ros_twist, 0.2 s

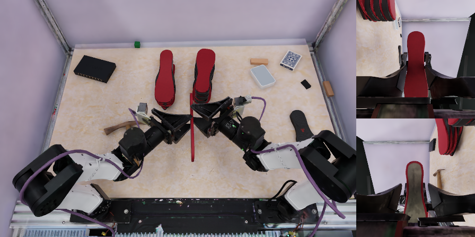R 277 -13 200, 71 70 0, -1 1 -100, 80. L 245 16 198, 71 -71 -1, 1 -1 100, 55. Camera -165 15 956, 49 3 -87, 1 -100 -3

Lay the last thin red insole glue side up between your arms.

right_twist: {linear: {x: 0.000, y: -0.001, z: -0.002}, angular: {x: 0.00, y: -0.01, z: 0.00}}
right_gripper: {position: 0.076}
left_twist: {linear: {x: 0.000, y: 0.000, z: 0.000}, angular: {x: 0.00, y: 0.00, z: 0.00}}
left_gripper: {position: 0.030}
